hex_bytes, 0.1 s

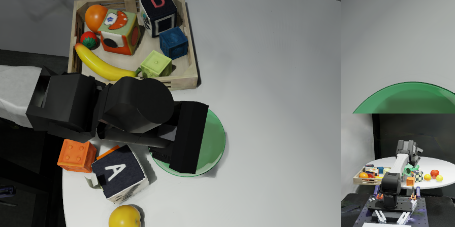R 34 467 177, 80 60 7, -20 38 -90, 56. Camera 543, -1 90 43, 100 1 0

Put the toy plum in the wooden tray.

7D38178248008008003C7
